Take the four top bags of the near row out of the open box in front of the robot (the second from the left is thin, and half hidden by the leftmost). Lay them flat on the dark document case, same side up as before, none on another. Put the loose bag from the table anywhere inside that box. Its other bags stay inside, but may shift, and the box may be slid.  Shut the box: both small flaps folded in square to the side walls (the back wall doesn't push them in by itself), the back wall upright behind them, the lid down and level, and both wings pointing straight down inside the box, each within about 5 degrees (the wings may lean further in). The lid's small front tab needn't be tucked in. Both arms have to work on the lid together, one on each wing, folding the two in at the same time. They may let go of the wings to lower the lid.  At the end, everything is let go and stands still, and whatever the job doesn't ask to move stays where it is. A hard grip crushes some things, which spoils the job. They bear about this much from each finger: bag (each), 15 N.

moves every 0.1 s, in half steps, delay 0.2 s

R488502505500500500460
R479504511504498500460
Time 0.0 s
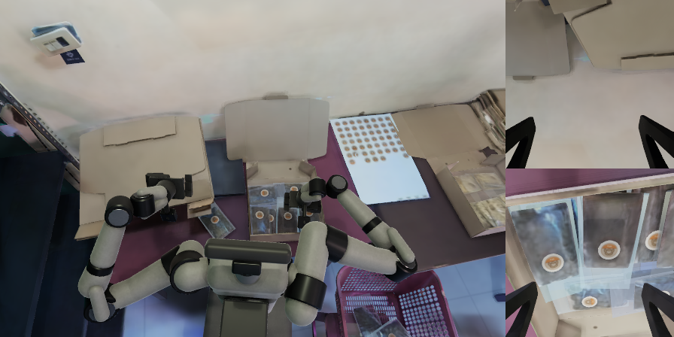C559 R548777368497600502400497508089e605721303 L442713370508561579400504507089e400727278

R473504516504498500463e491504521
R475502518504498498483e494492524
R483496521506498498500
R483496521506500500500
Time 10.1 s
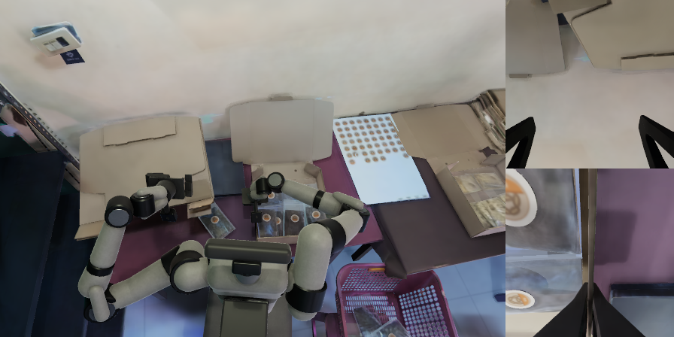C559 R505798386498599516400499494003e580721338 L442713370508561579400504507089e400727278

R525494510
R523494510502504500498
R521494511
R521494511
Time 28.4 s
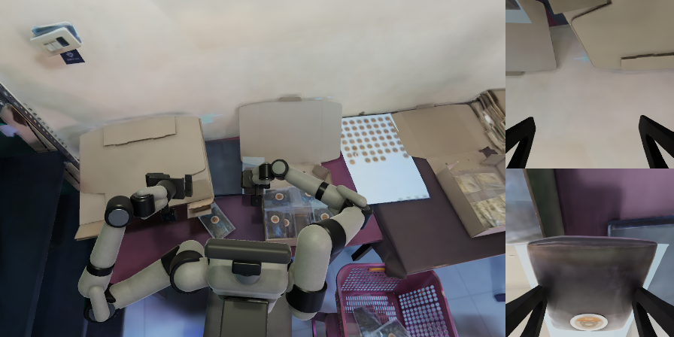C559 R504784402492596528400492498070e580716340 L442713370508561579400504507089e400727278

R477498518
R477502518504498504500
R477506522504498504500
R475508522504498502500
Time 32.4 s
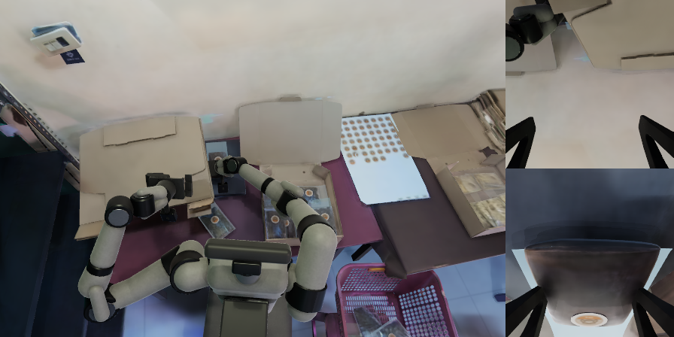C559 R464801431481585549402489482070e534727352 L442713370508561579400504507089e400727278

R488502505502500502500
R488500505
R494504504
R496506504
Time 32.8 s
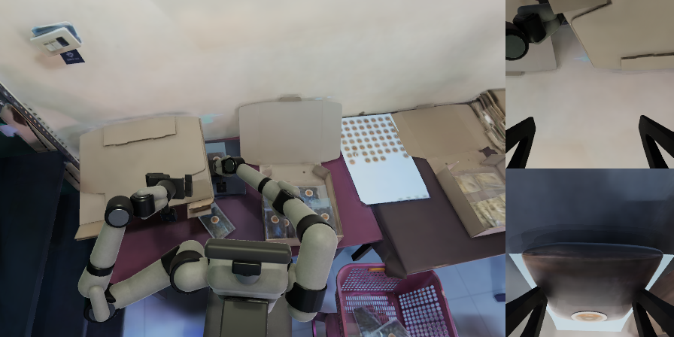C559 R462802432481585549402489482070e531726352 L442713370508561579400504507089e400727278

R498508504
R498510502
R498512502
R500512500
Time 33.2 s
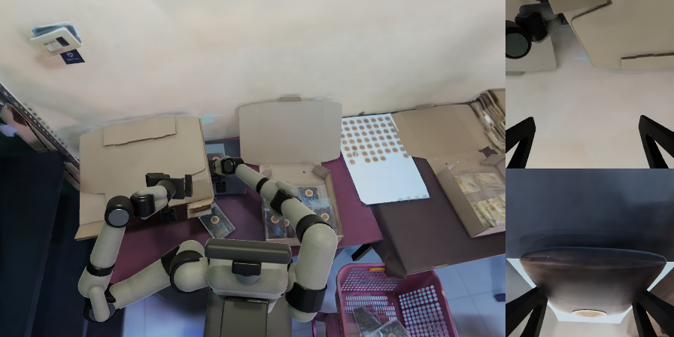C559 R462803433481584550402489482070e529726352 L442713370508561579400504507089e400727278

R500512500e496508496
R500508500500500502519
R500506498500500502519
R500502498500500500512
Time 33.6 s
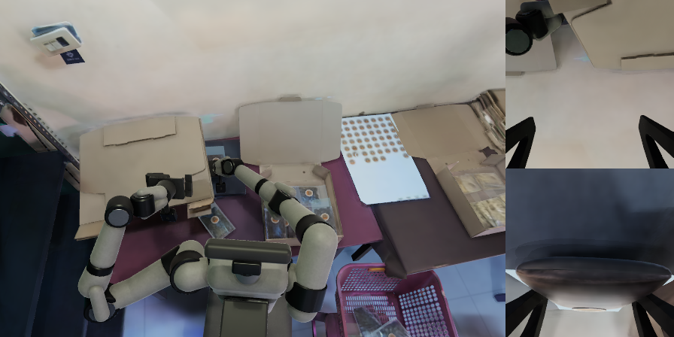C559 R462804433481584550402488482073e528727352 L442713370508561579400504507089e400727278

hold
hold
hold
hold
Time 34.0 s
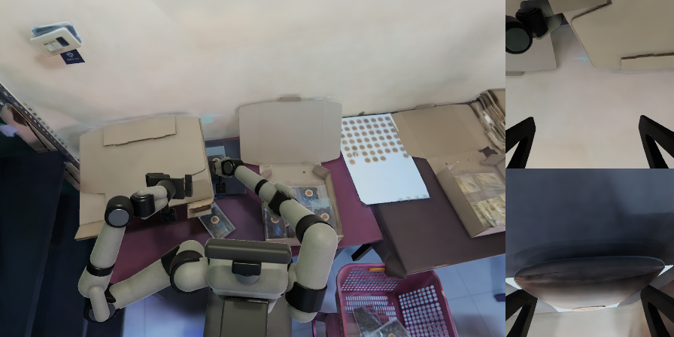C559 R461805433480584550402487482087e528727352 L442713370508561579400504507089e400727278

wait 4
R504492494
R509484485
R515484481
R519492487
R521494489496500496500
R523492484494500496500
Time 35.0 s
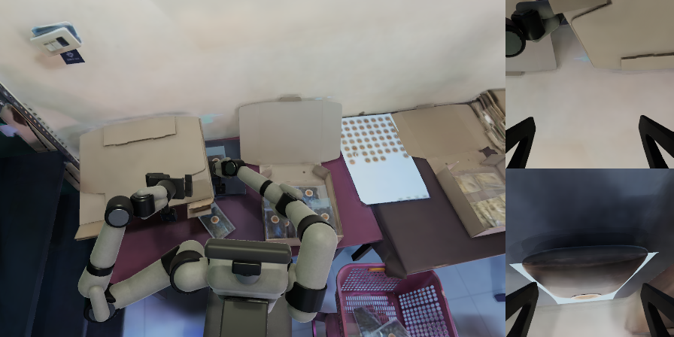C559 R462801431479584551402487483087e534729351 L442713370508561579400504507089e400727278

R525488482494500496500
R527492482494500496500
R529494482494500496500
R527492482494500496500
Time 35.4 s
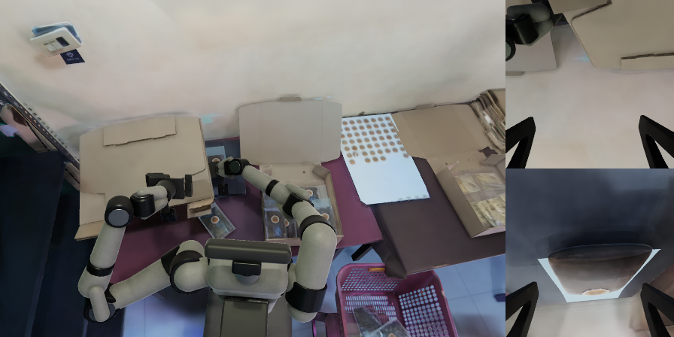C559 R466799428481586548402487484087e540730351 L442713370508561579400504507089e400727278

R523492484494500496500
R523494484494500496500
R525494482492500497500
R527492482492500497500
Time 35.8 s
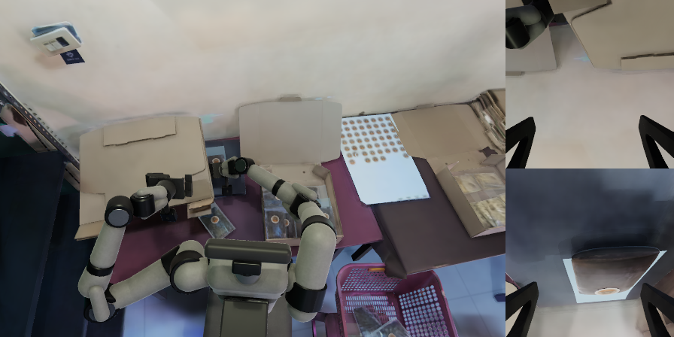C559 R470797424482588544402488485087e546730351 L442713370508561579400504507089e400727278

R527490484494500496500
R527490484494500496500
R527490484492500497500
R527492484492500497500
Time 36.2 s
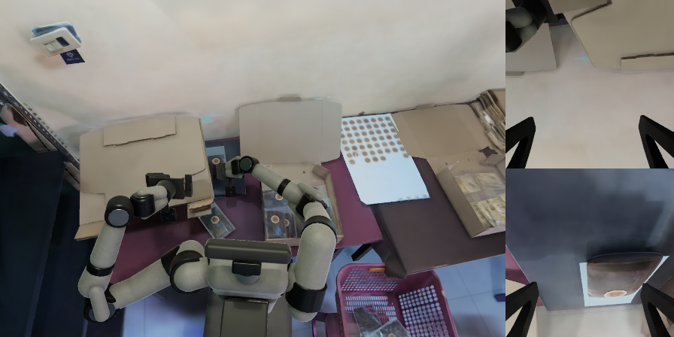C559 R475795421483590539402488485087e551729350 L442713370508561579400504507089e400727278

R521492491
R521492491496500498483
R523490486494500498483
R525488484494500498491
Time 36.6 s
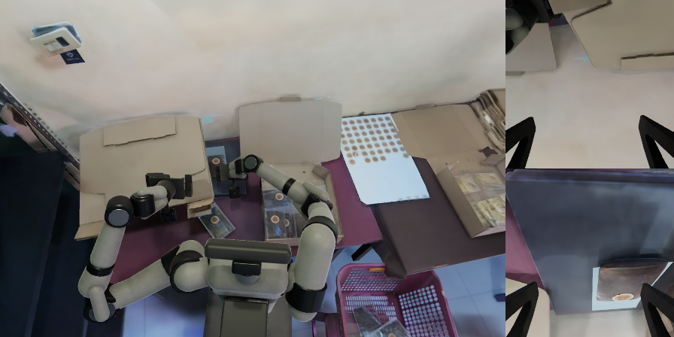C559 R479794417485592535402489486084e555728349 L442713370508561579400504507089e400727278

R527488486494500498500
R527488486494500498500
R527488486494500498500
R525488486494500498500
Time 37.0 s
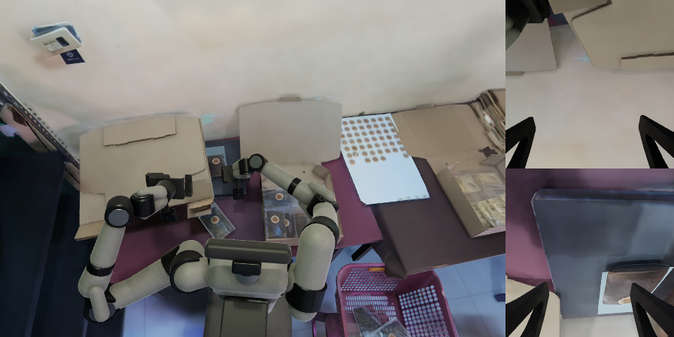C559 R483793413485594531402489486070e559726348 L442713370508561579400504507089e400727278

R521490491
R521490491496502498500
R521490487
R525488486496500500500
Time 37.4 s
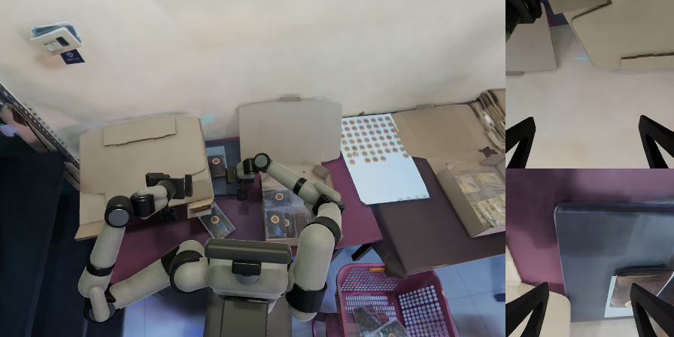C559 R487791410486595527402489486070e564725347 L442713370508561579400504507089e400727278

R527490484494500498500
R527490484494500498500
R523490484494500498500
R525490482494500498500
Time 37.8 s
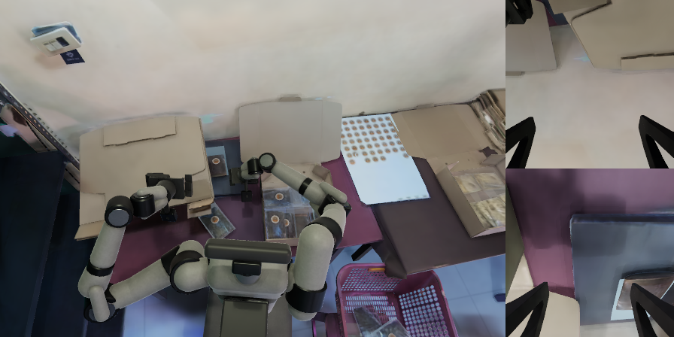C559 R492789407486596524401489487070e568723346 L442713370508561579400504507089e400727278

R521492487
R519494487496500498500e517502491
R521496483e519502489
R521498479496500502500
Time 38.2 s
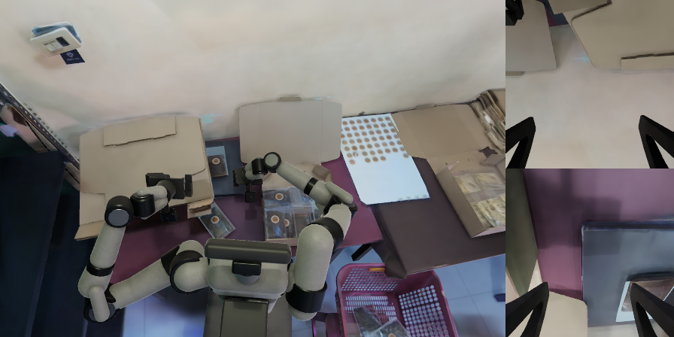C559 R496787404487597521401489488070e572721344 L442713370508561579400504507089e400727278

R525500478494502500500
R524500476494502500500
R521496479
R523498478496502500500
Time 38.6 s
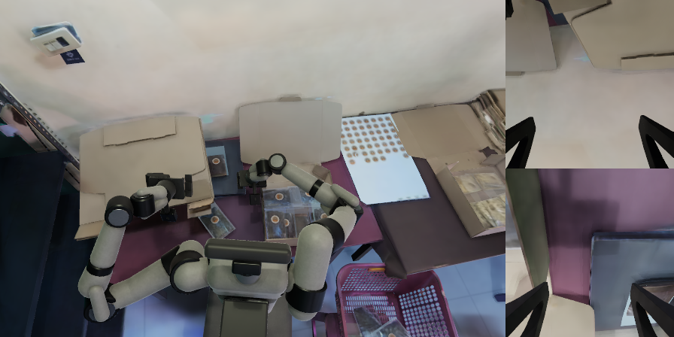C559 R500786400486597518401488488070e576721342 L442713370508561579400504507089e400727278

R517502483
R517504481496502500500
R516504477
R518506473496502502500
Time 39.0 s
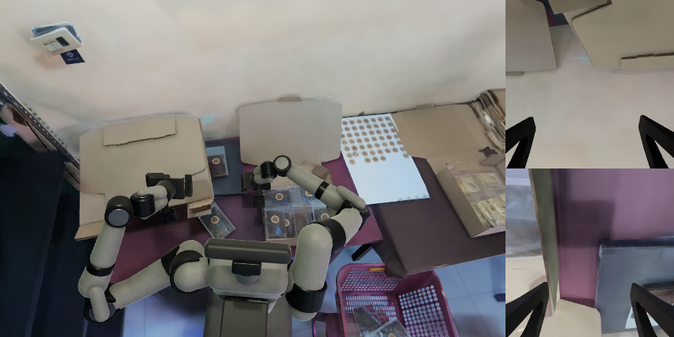C559 R504785397486598516401488489070e580719339 L442713370508561579400504507089e400727278

R518508473
R516506473496502504500
R516506473
R518506473496502502500
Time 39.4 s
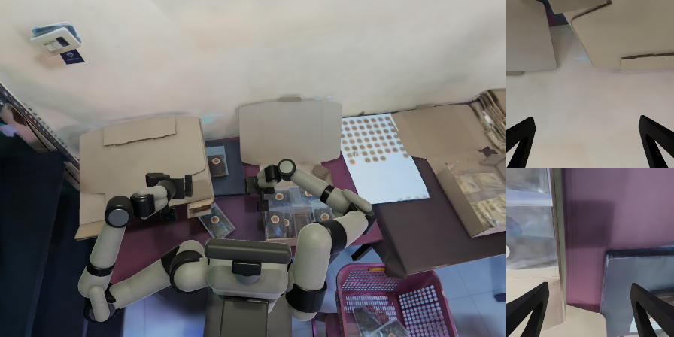C559 R507786392486598515401487490070e584718336 L442713370508561579400504507089e400727278

R515506479
R513506479496502502500
R512506475
R516508471496502504500
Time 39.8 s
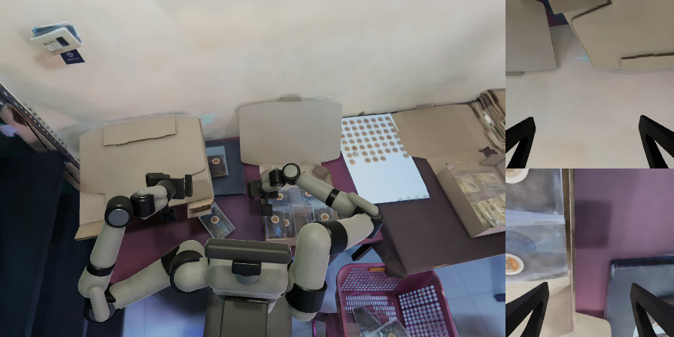C559 R511786388485598514401486490070e588717333 L442713370508561579400504507089e400727278

R518508473
R518508475496504502500
R516508475e518502477
R518508475e518502475
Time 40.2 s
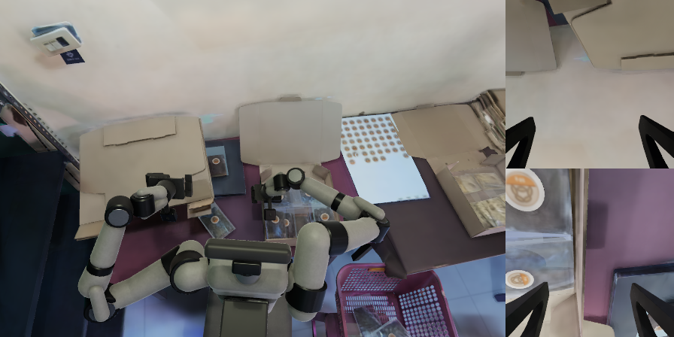C559 R513787383483598513402484492070e591716329 L442713370508561579400504507089e400727278

R515506481498502502500
R517504487
R517502485500504502500
R519504483
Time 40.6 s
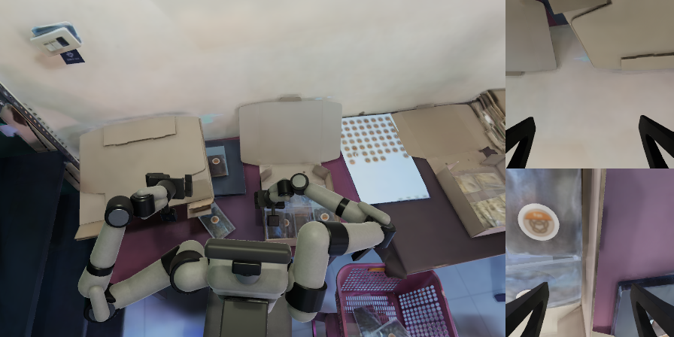C559 R516788377482598510402483493070e594715325 L442713370508561579400504507089e400727278

R519506481
R515504481500502502500
R513506481
R513506483498502502500
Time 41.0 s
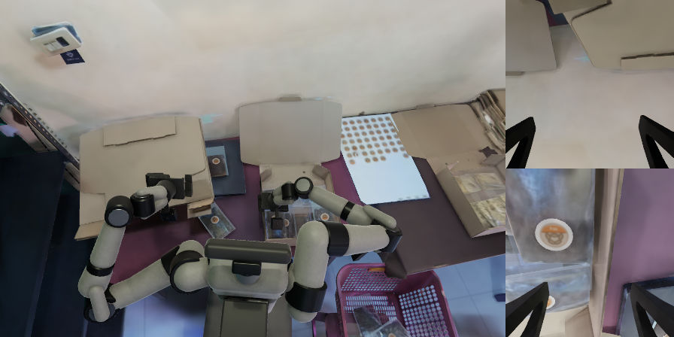C559 R519788374481598511402482494070e597713321 L442713370508561579400504507089e400727278

R511506485
R509504485
R507504487
R507504489498502502500
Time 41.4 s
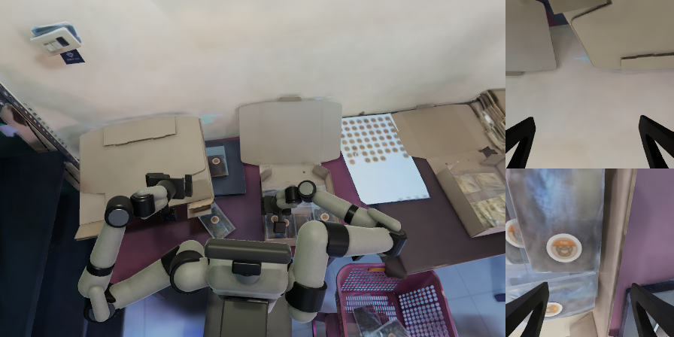C559 R522789371480597511402481495070e599712318 L442713370508561579400504507089e400727278

R507504491
R505504490
R503504490
R503504490
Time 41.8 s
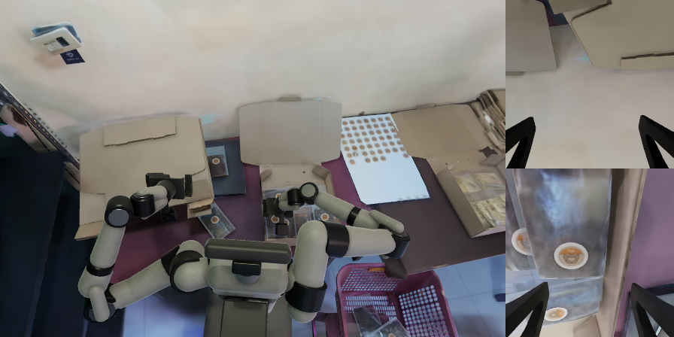C559 R523789369480597510402480496070e600710316 L442713370508561579400504507089e400727278

R505504492
R505504492
R505504492498502502500e502482498
R505504492e500480498
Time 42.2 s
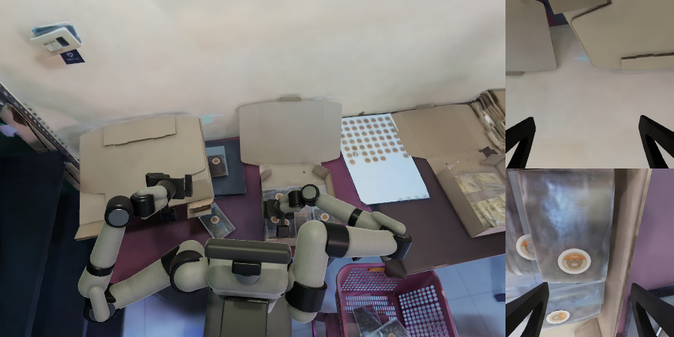C559 R524789368480597510402480496070e601709315 L442713370508561579400504507089e400727278

R510500499
R514502503
R510502497
R506502496
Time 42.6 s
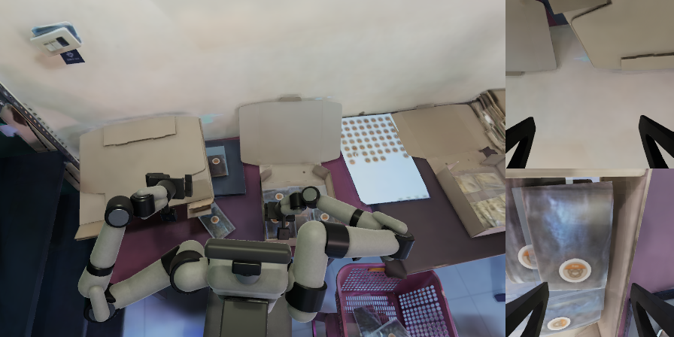C559 R525790365479597509402479496070e601707315 L442713370508561579400504507089e400727278

R502502496
hold
hold
hold
